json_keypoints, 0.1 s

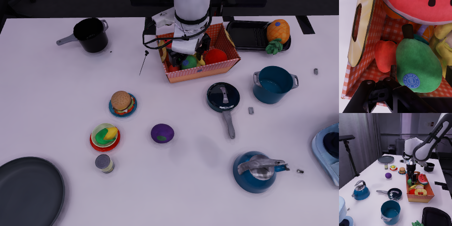R 551 -66 77, -11 5 -99, -47 88 9, 73. Camera 1074 -137 721, -45 0 -89, 1 100 0
{"arm": {"points": [563.6, -72.0, 196.0, 572.3, -107.0, 72.5, 529.0, -25.1, 81.3]}}

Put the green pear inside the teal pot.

{"arm": {"points": [566.6, -73.8, 192.2, 576.0, -108.7, 68.7, 532.0, -27.3, 77.3]}}
